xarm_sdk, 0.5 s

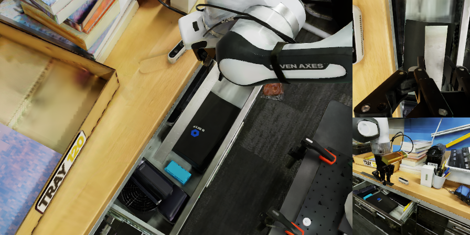R 492 -32 400, 1 0 -100, -100 3 -1, 26. Camera 316 446 1300, 20 -34 -92, -86 -51 0
arm.set_servo_cartesian([491.5, -32.1, 400.2, -179.6, -0.1, -91.8])
arm.set_gripper_position(266)

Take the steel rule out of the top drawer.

arm.set_servo_cartesian([592.2, 58.6, 415.9, -179.9, 0.0, -89.8])
arm.set_gripper_position(4)
